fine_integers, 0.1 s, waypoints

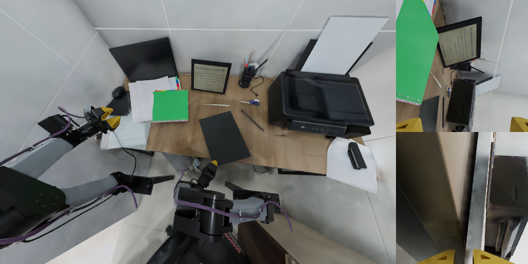R 152 -105 5, 87 -45 -20, 18 -8 98, 6. L 306 390 190, 80 -58 -17, 16 -7 98, 50. Camera 102 -59 628, 33 9 -94, 11 -99 -6
15246,-10539,466,15691,9638,7737,593,30641,38958,18965,15812,8396,6635,4982

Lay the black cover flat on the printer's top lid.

14869,-11346,1481,16085,9632,7544,0,30659,38960,18926,15641,8415,6618,4948
